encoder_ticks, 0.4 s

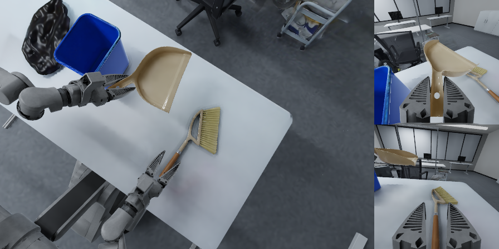R joints -126 -49 11 -152 35 -5 -40, 358 -273 127, 91 -4 -42, -1 -100 7, 70. L joints -55 58 115 -148 -118 10 63, 506 18 244, 70 -29 -65, -44 -90 -8, 45. Camera 364 -351 1104, 15 10 -98, 56 -83 0
612,1490,2175,314,2450,1991,1593,70,1422,2708,3359,364,709,2156,2769,45

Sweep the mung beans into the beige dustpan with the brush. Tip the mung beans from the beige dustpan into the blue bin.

612,1490,2175,314,2450,1991,1593,72,1288,2476,3593,401,684,1847,2770,34
